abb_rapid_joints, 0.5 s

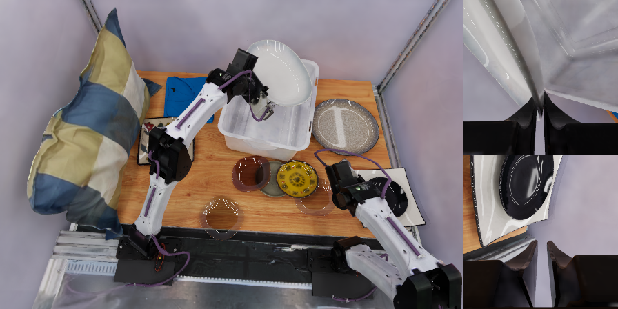R joints 18 55 33 -53 50 -20, 171 -399 128, 40 -69 -61, 32 -52 79, 15. L joints -31 131 134 -47 9 113, 537 -12 227, 52 -50 -69, -33 63 -70, 4. Camera -142 33 959, 47 2 -88, 6 -100 1
T_ROB_R: MoveAbsJ [18.4,55.3,33.4,-53.1,50.2,-19.7], vmax, fine, tool0;
T_ROB_R: g_MoveTo 14.7;
T_ROB_L: MoveAbsJ [-31.4,131.4,134.1,-47.4,9.0,112.5], vmax, fine, tool0;
T_ROB_L: g_MoveTo 4.3;

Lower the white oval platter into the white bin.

T_ROB_R: g_MoveTo 14.6;
T_ROB_L: MoveAbsJ [-31.4,136.9,135.4,-50.8,8.0,113.9], vmax, fine, tool0;
T_ROB_L: g_MoveTo 0.0;
